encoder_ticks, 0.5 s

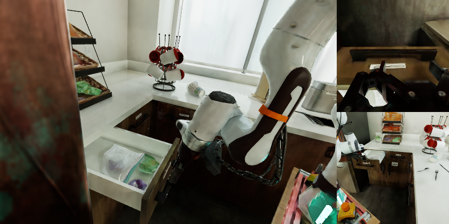R joints 45 19 -13 -147 -20 183 27, 418 295 -65, 26 13 -96, -44 90 0, 88. Camera 152 653 389, 61 -67 -42, -69 -71 12
2565,2265,1902,378,1819,4128,2358,88

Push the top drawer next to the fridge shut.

2507,2338,1950,488,1820,4114,2347,88
